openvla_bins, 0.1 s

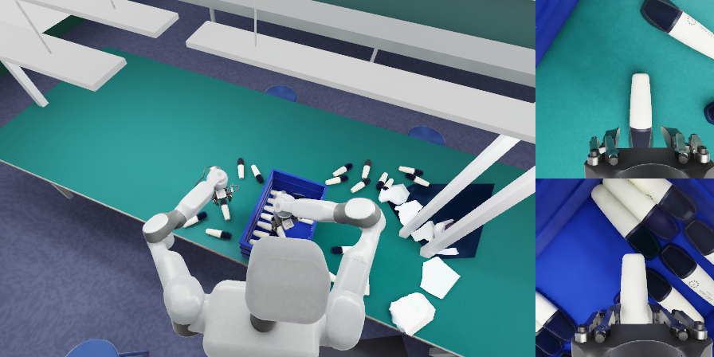R 57 259 1447, -4 48 88, -91 35 -22, 34. L -240 135 1542, 0 48 88, -94 29 -16, 59. Camera 1444, 3 -55 -83

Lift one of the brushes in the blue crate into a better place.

131 127 130 127 120 116 56 128 128 128 128 128 128 165
